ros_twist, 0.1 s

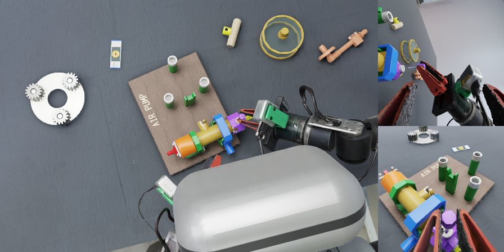R 303 -89 151, 51 71 -49, 81 -58 1, 12. L 222 8 211, 81 -58 -5, -6 -17 98, 61. Camera 166 75 1037, 17 -5 -98, -26 -96 0

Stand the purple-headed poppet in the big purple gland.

right_twist: {linear: {x: -0.001, y: -0.004, z: -0.012}, angular: {x: 0.00, y: 0.00, z: 0.00}}
right_gripper: {position: 0.000}
left_twist: {linear: {x: 0.000, y: 0.000, z: 0.000}, angular: {x: 0.00, y: 0.00, z: 0.00}}
left_gripper: {position: 0.062}
